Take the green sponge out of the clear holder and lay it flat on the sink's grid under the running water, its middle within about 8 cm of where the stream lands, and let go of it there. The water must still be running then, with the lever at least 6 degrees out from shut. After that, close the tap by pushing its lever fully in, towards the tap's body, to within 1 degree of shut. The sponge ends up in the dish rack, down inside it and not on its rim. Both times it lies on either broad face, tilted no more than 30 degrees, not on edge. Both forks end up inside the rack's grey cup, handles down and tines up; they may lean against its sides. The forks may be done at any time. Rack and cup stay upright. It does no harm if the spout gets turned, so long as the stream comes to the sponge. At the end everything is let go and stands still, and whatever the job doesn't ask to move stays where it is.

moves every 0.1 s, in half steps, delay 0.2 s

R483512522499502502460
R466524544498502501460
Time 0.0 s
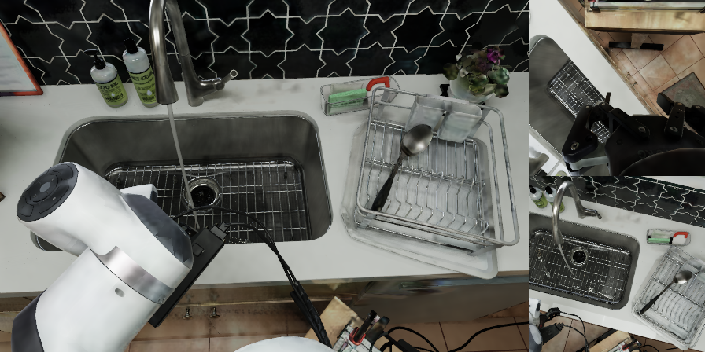C557 R463658293518598504439514422088e536560214

R450534565497504503460
R453530561497504503460
R446532570497506503468
R443534575497506503478
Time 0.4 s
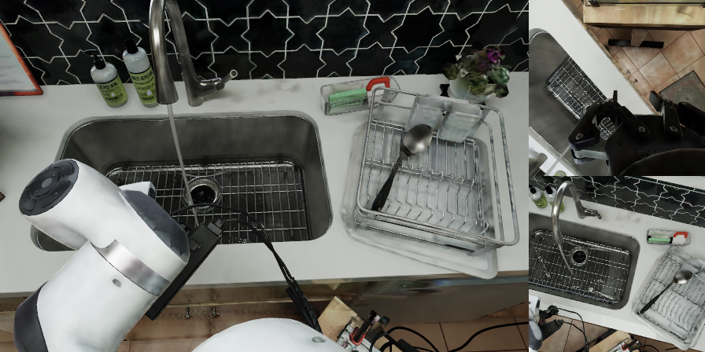C557 R459661298517598503439513422055e532560218

R437536582497506503488
R447530568497506503500
R444534569495506503500
R440536570494506505500
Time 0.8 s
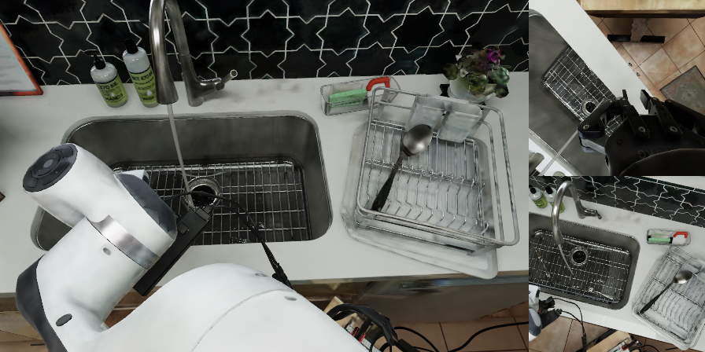C557 R453666307516599502437512423032e523559227

R434540577496506505500
R446532565496506505500
R445538567496506505500
R442540571496506505500
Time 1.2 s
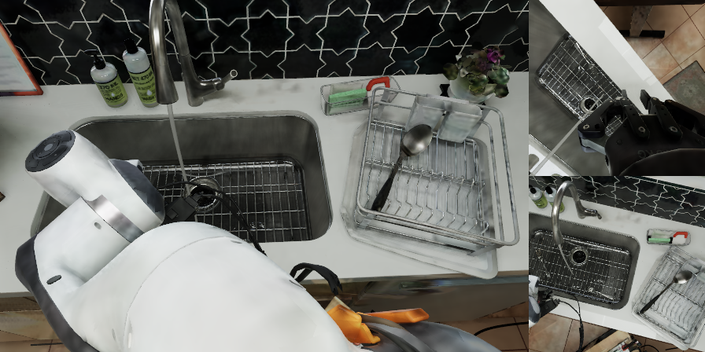C557 R446672315515599501435511424032e515561235

R436544577496504505500
R448536564497504503500
R446542565497504503500
R441548566496504505500
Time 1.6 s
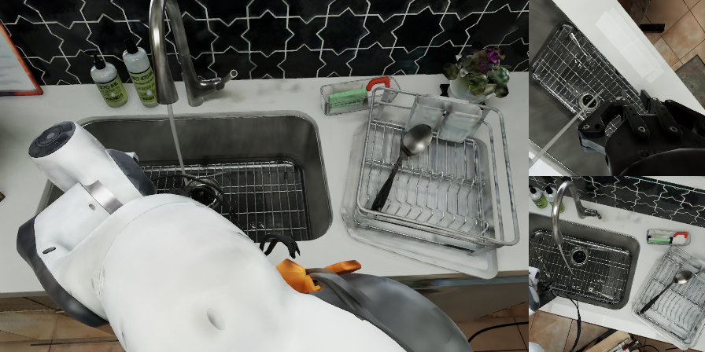C557 R439678322514599499434509426032e507564244

R435552573496504505500
R447542562498504506500
R446548563498502506500
R442552562498502506500
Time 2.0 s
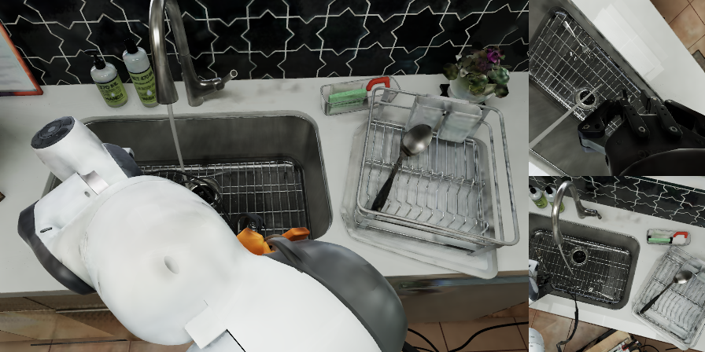C557 R433685329513599498432508427032e499569251

R437558567498504506500
R446546555496502505500
R444552557496504505500
R441556558498504506500
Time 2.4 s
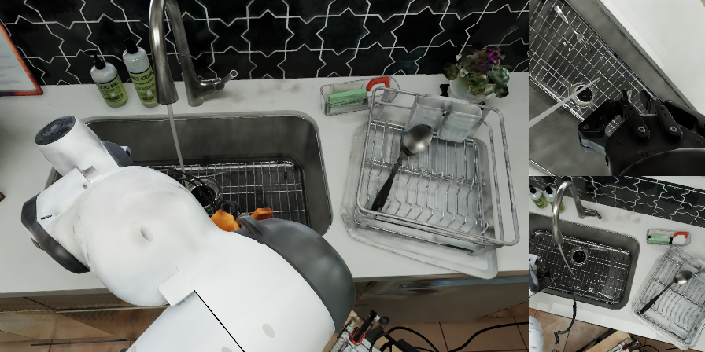C557 R426692336512599497431506428032e493575258

R436562563498504506500
R445550553498502506500
R443554554498502506500
R440558555498504506500
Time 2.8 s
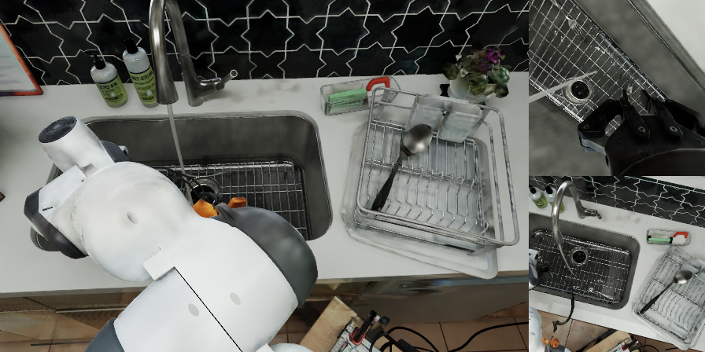C557 R420700341511599496430505429032e487583265

R433564558498504506500
R444552548498504506500
R442558548498504506500
R438560549498504506500
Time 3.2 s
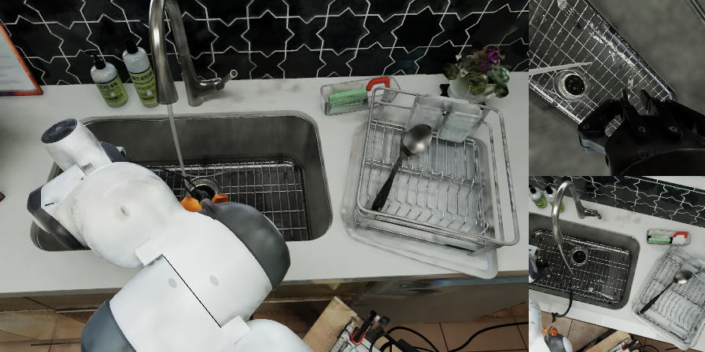C557 R414709347510599495430504429032e481591270

R433562551498506506500
R443552544498506506500
R448548541496506505500
R454540535497506503500
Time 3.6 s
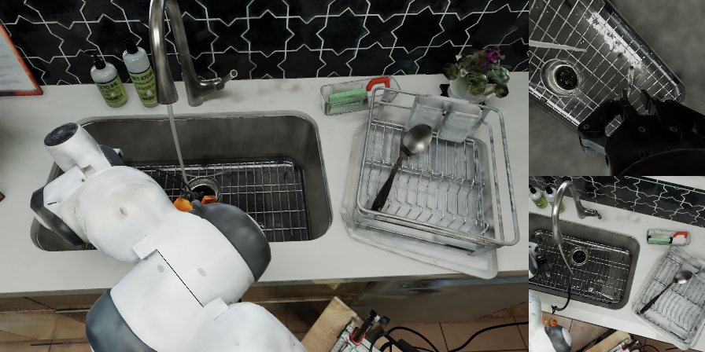C557 R407718352508600496429503429032e477601275

R459532532495506503500
R463526527495506503500
R468522524495506503500
R473518521497506503500
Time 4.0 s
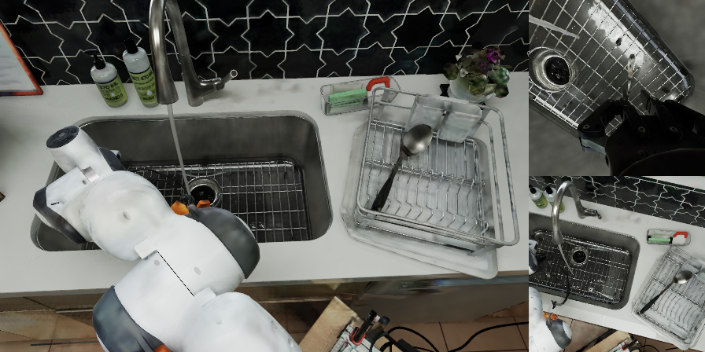C557 R402724356507600495429502430032e474610278

R476514518498506501500
R479512515496506501500
R480510513496506501500
R479512515498506501500
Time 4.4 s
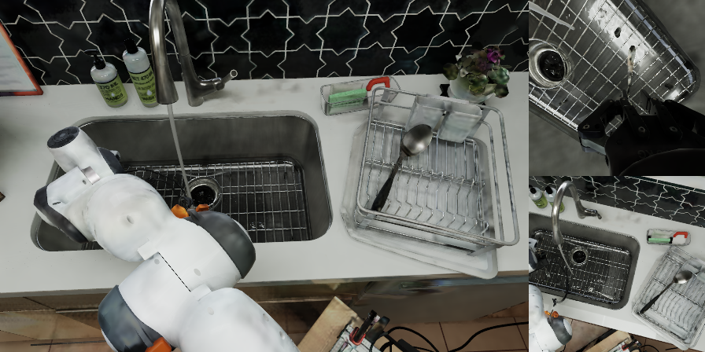C557 R400727358507600495428502430032e472616280

R482508511498504501500
R485504508
R490500505
R493496504
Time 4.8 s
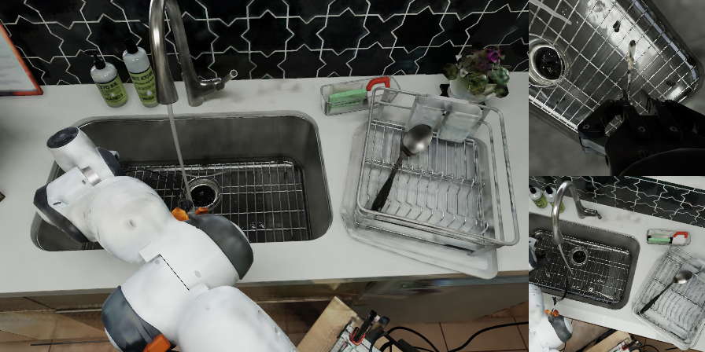C557 R398728359507600495428502431032e472620281

R493496502
R493496502
R495498503
R495500503
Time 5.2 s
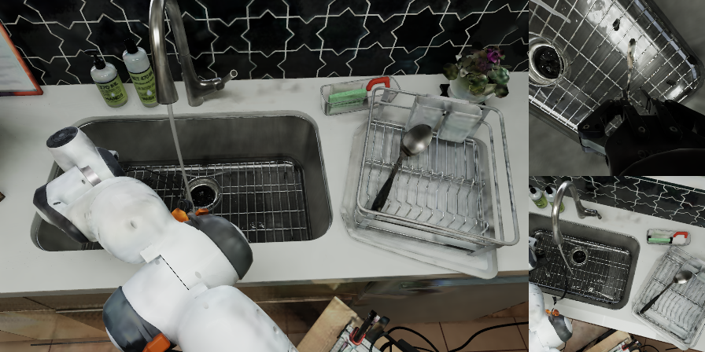C557 R398728359507600495428501431032e471621281

hold
hold
hold
hold
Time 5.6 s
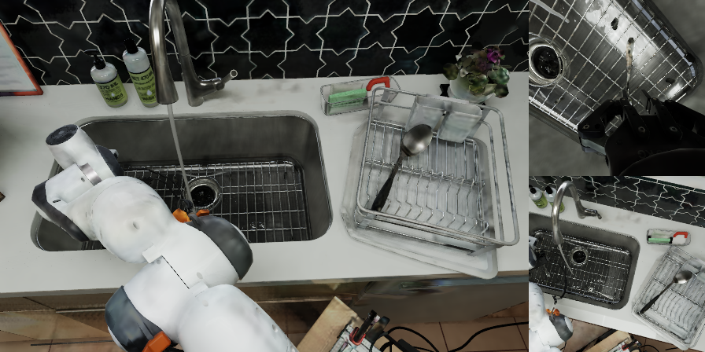C557 R397728360506600494427501432032e471623281

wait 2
R504516501500502500500
R503532503
R505542506500504500500
R502544507
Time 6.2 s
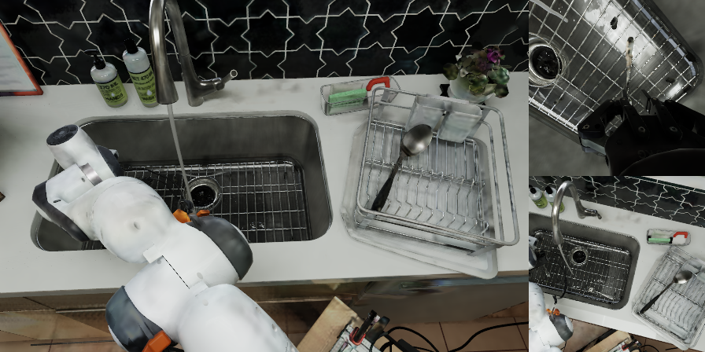C557 R397729359506600493427500432032e471624282

R499536510
R497528512
R495522511
R493522510
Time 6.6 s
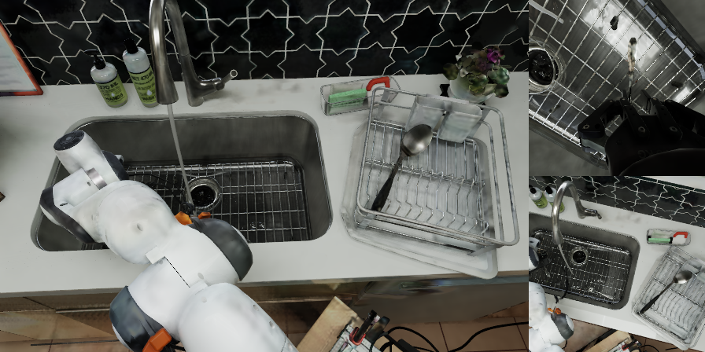C557 R399735359508599492426500433032e471627282

R493522508
R493524508503502503500
R491520510505502504500
R490514512505502506500
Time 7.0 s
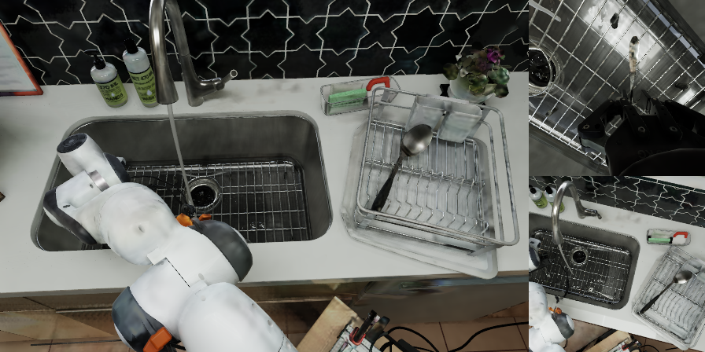C557 R399738359508599491425500433032e471629283

R490510512505500506500
R490506512505500504500
R493504510505500504500
R493504510505500504500
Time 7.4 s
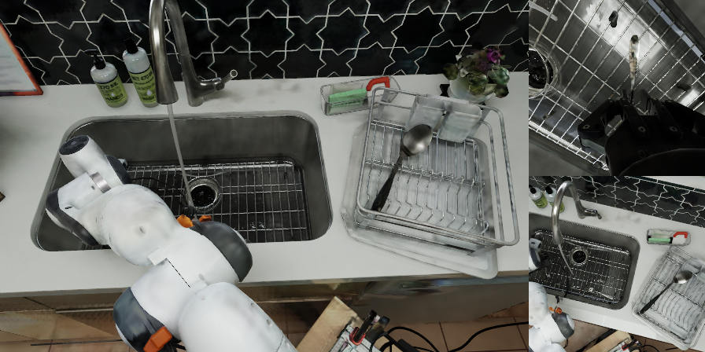C557 R399739359508599491425500434032e471630283

R493504508
R497504503
hold
hold
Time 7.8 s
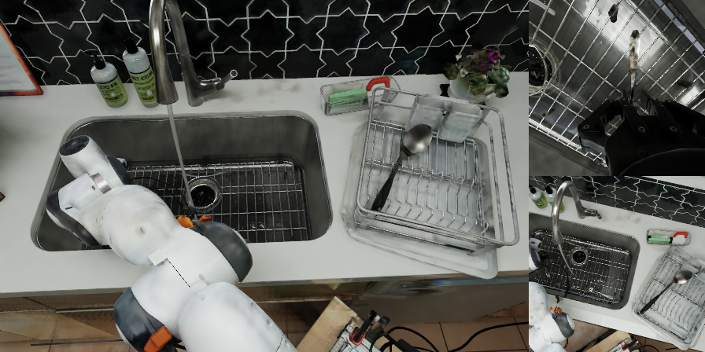C557 R398739360506600493425500434032e471631283

hold
R500502500502500501468
R502502499500500500468
R506502495499498498470
R506504493499498498481
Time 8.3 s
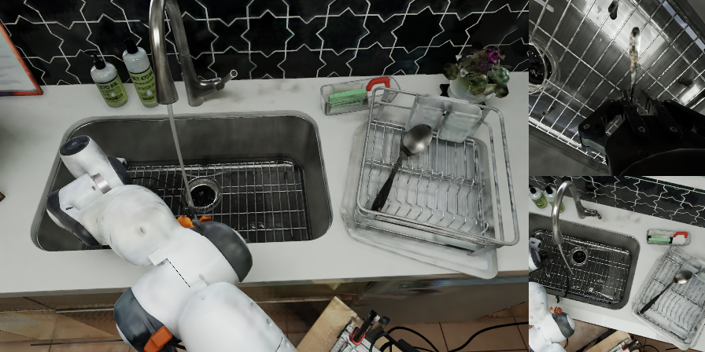C557 R397739361505600494425500434020e471631283

R504502493499498498491
R504502493499498498492
R504502493499498498492
R504502493
R504502493
R506502493
R506502493
R510478495
R514452496501500498492
R544424498506504500492
R572396502512508501492
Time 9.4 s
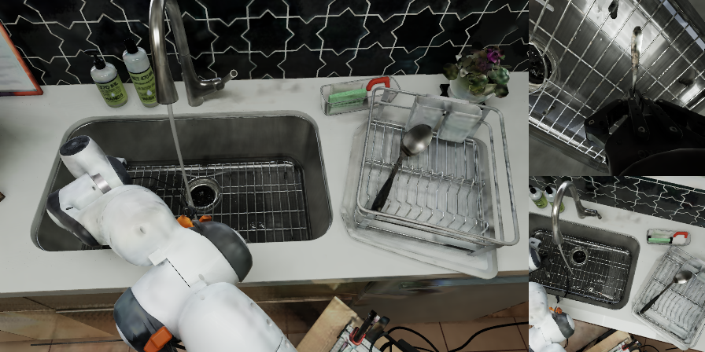C557 R397739361505600494425500434009e471628282

R609380505520512502492
R597400495515512500492
R616402488516514501492
R629404488518514501492
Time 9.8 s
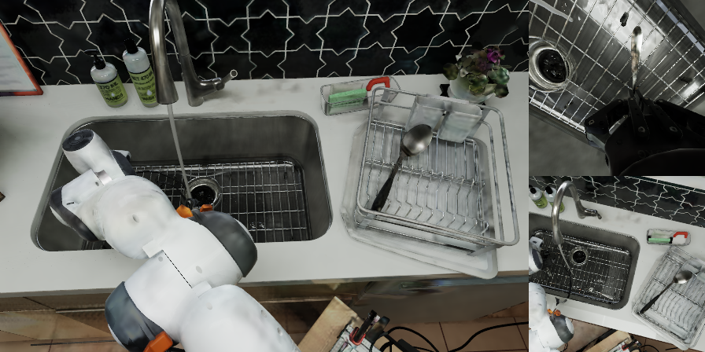C557 R406728364503600502422504437009e475614280

R645400495522516502492
R614418489516512501492
R615412492518512501492
R616408496520514502492
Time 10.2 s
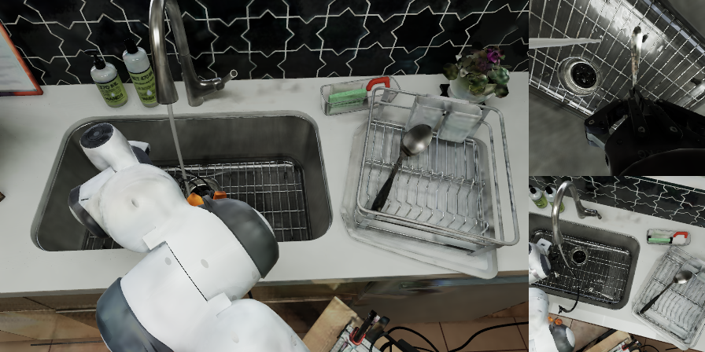C557 R422718366503599510418508444009e481596275

R629398508522516502492
R638390513522518502492
R636384519520518504492
R633382522518516503492
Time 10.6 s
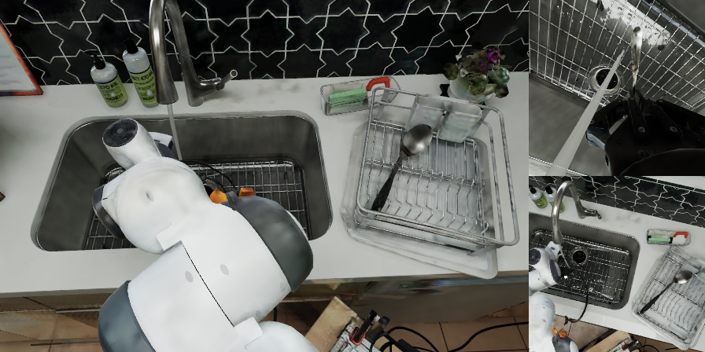C557 R440707369504598519414513451009e489584269

R628382527518516503492
R624384532516516503492
R621386535516516503492
R620386539516516503492
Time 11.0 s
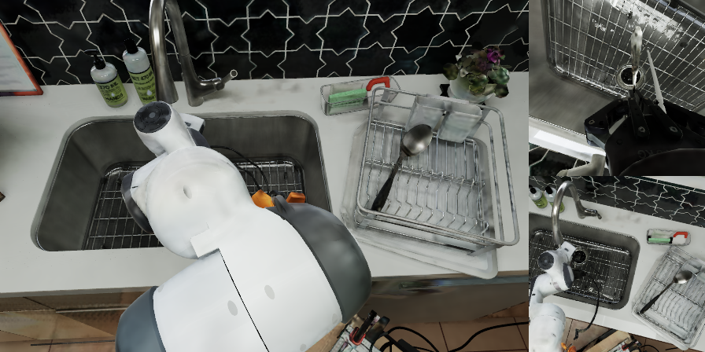C557 R459692375505596527409515461009e499575263

R619386543514514502492
R618386545514514502492
R619386543512512501492
R619388541513510500492
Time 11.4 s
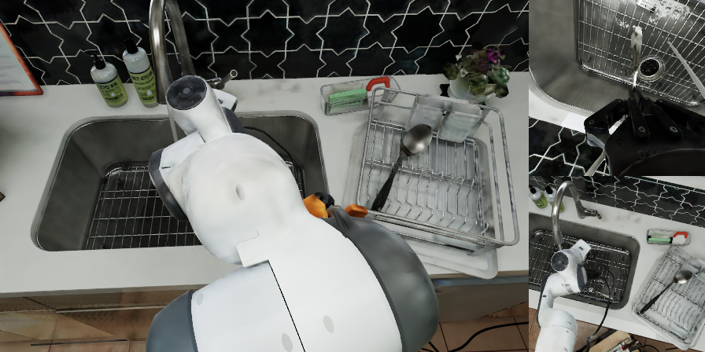C557 R477677382506594534406516471009e507569258

R622388540513510500492
R621386542513508500492
R623386542513508500492
R623384544513508500492
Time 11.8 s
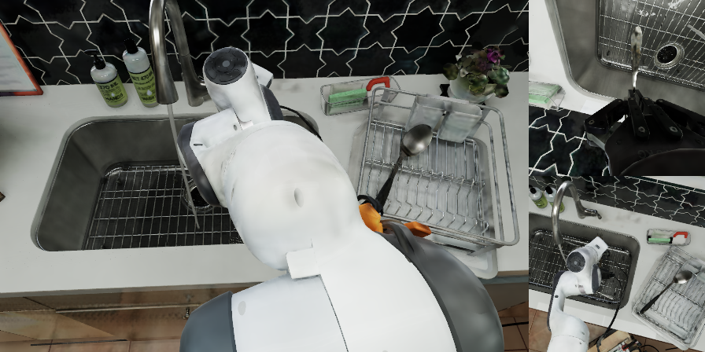C557 R495663390506591540403516480009e514566255

R623386542515508500492
R623388542516508503492
R624392538518508503492
R626392539520506504492
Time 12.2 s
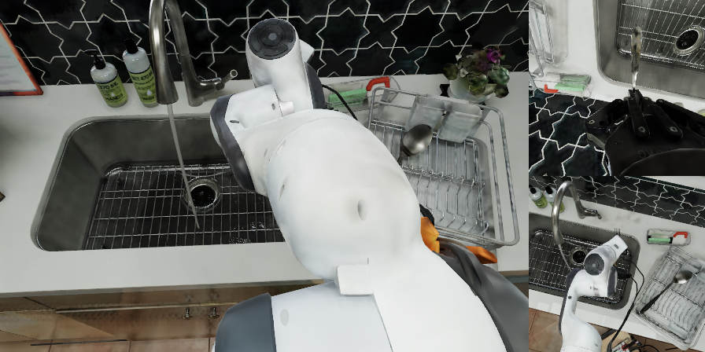C557 R515649396509588547402516487009e520564252

R613406535520506504492
R599418531518504501492
R588430528518504501492
R562444522515502500492
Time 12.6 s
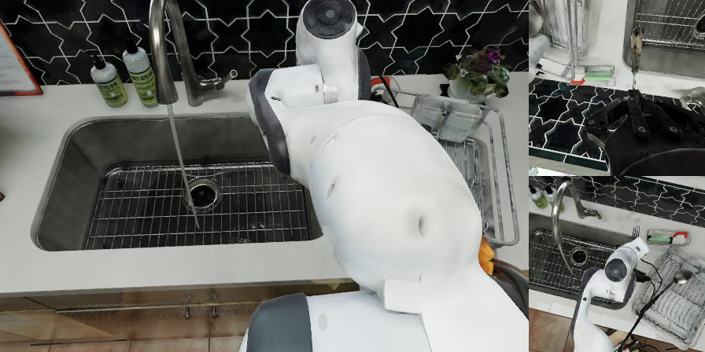C557 R533637400510584554401515494009e524563250

R565446521516502501492
R571446521516502501492
R584442520518502501492
R570448516515502500492
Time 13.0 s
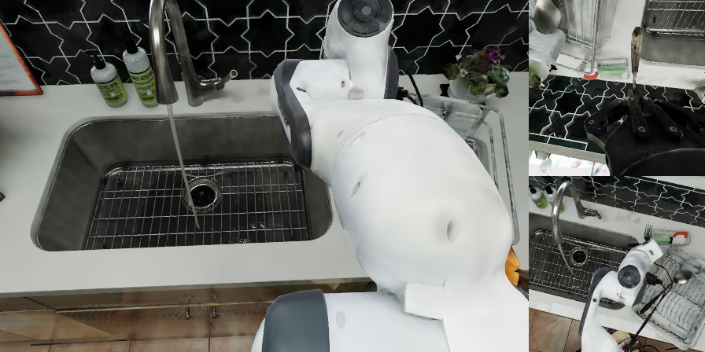C557 R544632403510580559401514499009e525563250

R575450516517502499492
R577450516519504499492
R587450517521504498492
R573460513517502499492
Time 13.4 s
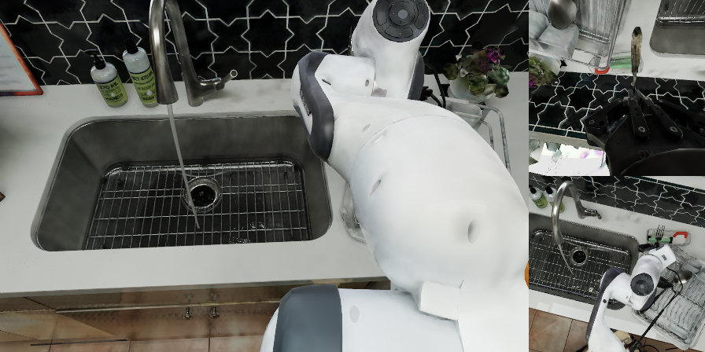C557 R555627404511575565401512503009e527563249

R578466512518504497492
R582470513520504497492
R592470514522506496492
R576474512516504494492
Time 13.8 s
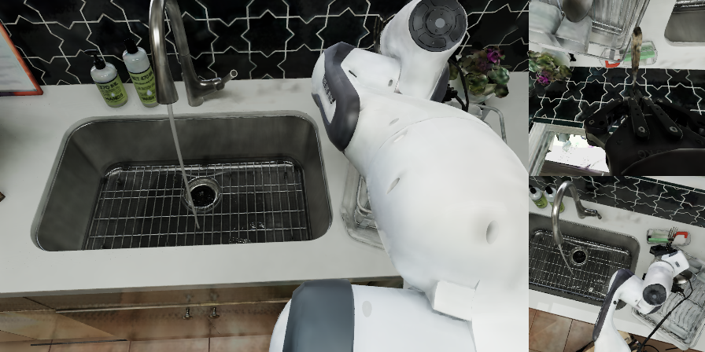C557 R567623405513570571401510508008e528563250

R578476510516506494492
R580474513520506495492
R590474514522506496492
R575476514518506495492
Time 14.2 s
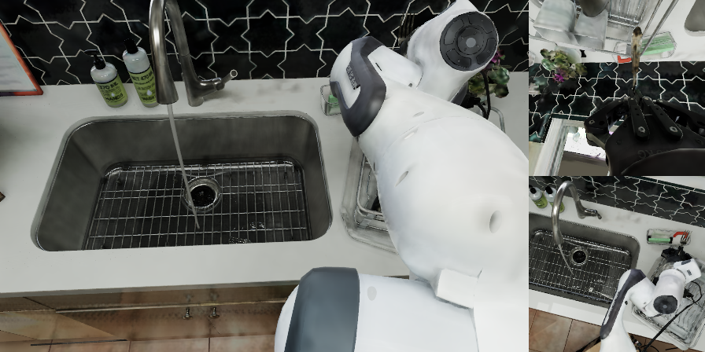C557 R579622405516564575401509514008e529564252

R579474515518506495492
R582472520521506494492
R592472521523508494492
R579474521519506493492
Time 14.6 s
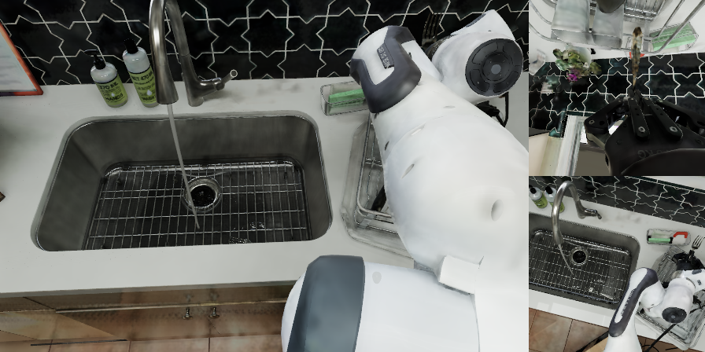C557 R591622403519557580402506519008e531565254

R583474522519506493492
R587474523521508494492
R594472521523508492492
R583472522521506492492
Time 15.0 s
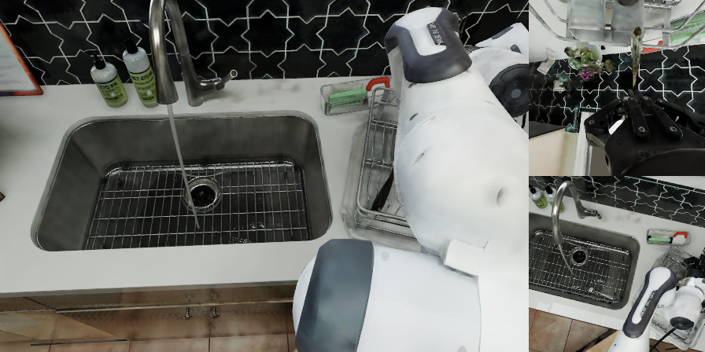C557 R603622403523550583403504524008e533567257

R577474522519506491492
R564472525517504492492
R555472526514502494492
R547472526514502494492
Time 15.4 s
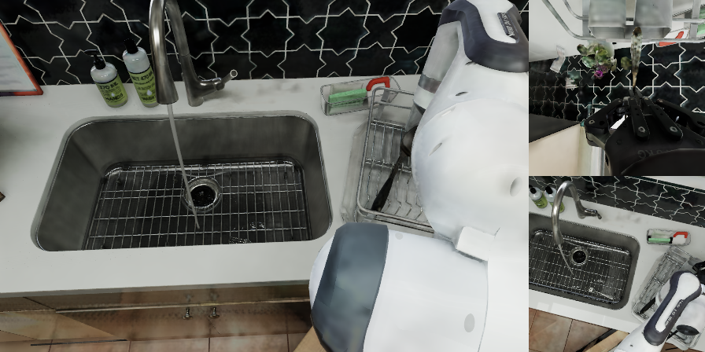C557 R615623401528543585405502530008e536569261

R538472528514500494492
R532470526512498493492
R530468525512496493492
R528468525512496493492
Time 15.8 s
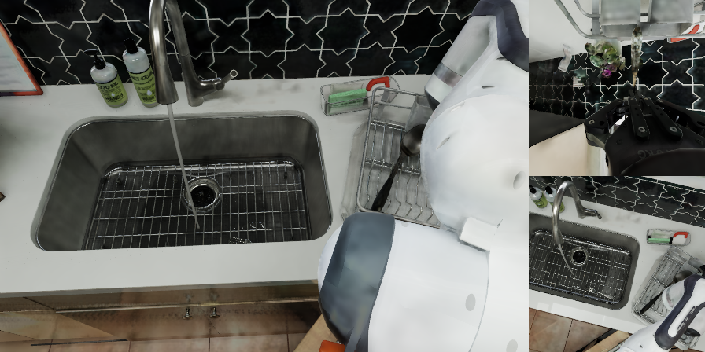C557 R620623402532540586406501534008e538570263

R529468523512498495492
R529468521510498495492
R525468522510496495492
R518468524508496494492
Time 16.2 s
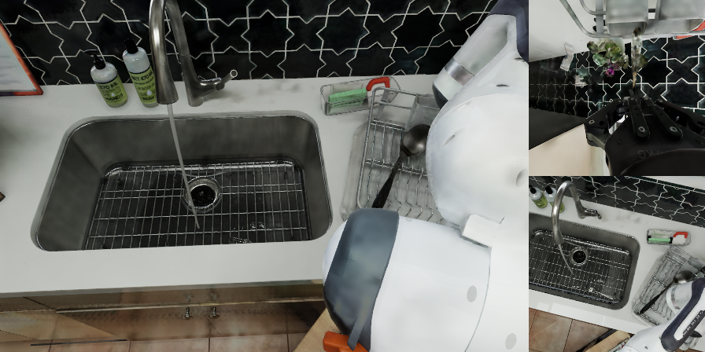C557 R623623401532538587406501535008e539571264

R512468522508496494492
R510468524508494494492
R508468521506494493492
R508468521506494493492
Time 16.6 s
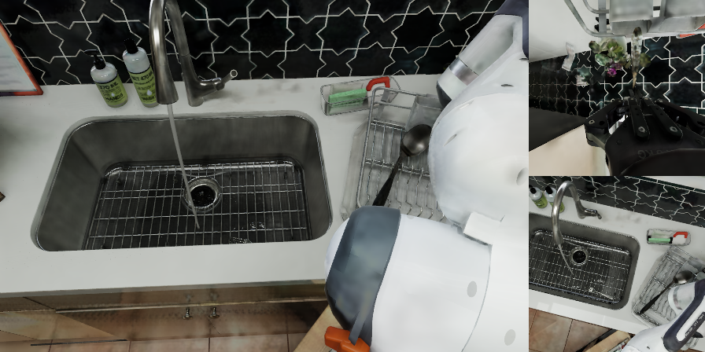C557 R624623402533538587406500535008e540571265

R510474517506496493492
R507484512504498495492
R504494507
hold
